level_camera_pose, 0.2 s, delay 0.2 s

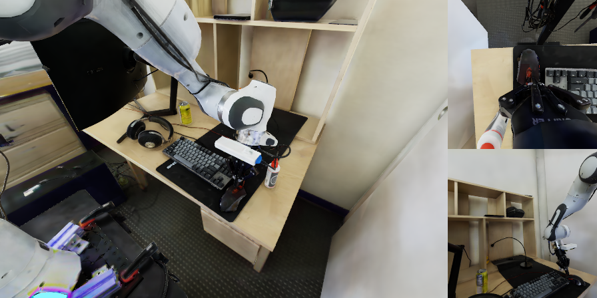R 43 505 404, -20 95 -26, -79 0 62, 0. Camera 555, 0 65 76, 100 1 0
R511626351480595474421500562000

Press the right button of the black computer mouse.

R516623345479594473421500561000
